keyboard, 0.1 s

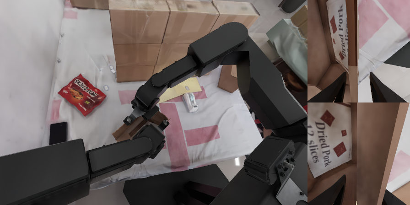R 48 575 217, 0 100 -1, -74 0 67, 40. L 64 575 77, 0 100 -1, 74 -1 -67, 39. Base. Camera 711, 15 89 43, 99 -17 0

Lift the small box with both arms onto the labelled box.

R> x2 L> x1
